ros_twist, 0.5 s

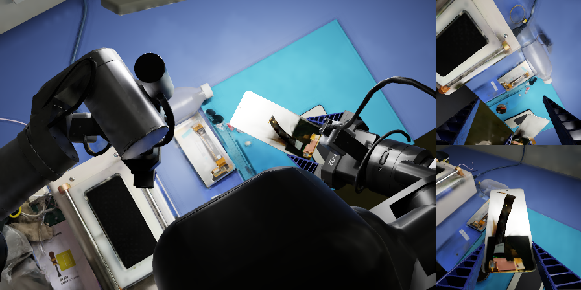R 204 -223 139, 69 45 -57, 55 -84 0, 72. L 312 5 221, 0 0 -100, 85 -53 1, 100. Camera 122 -6 1163, 14 -8 -99, -49 -87 0

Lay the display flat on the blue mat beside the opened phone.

right_twist: {linear: {x: -0.079, y: -0.197, z: -0.073}, angular: {x: -0.01, y: 0.00, z: -0.71}}
right_gripper: {position: 0.060}
left_twist: {linear: {x: 0.000, y: 0.000, z: 0.001}, angular: {x: 0.00, y: 0.00, z: 0.00}}
left_gripper: {position: 0.100}
